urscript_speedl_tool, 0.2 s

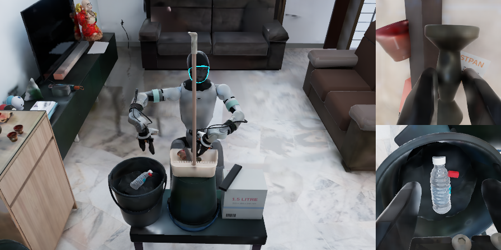R -212 1063 1262, 14 99 -10, 81 -17 -57, 55. L 50 1106 1295, -47 88 10, 87 44 20, 25. Camera 1900, 0 58 82, 100 0 0

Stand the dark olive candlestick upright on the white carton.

speedl(in_tool([0.000, 0.000, 0.000, 0.00, 0.00, 0.00]), a=5) # right
rq_move(64) # right
speedl(in_tool([0.014, -0.038, -0.070, 0.00, 0.00, 0.00]), a=5) # left
rq_move(255) # left
